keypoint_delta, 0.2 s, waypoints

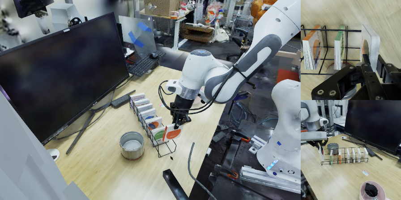R 112 625 594, -18 98 -8, 42 0 -91, 13. Camera 798, 0 63 78, 100 0 0

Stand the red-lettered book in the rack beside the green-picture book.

R493503506511502490499501514
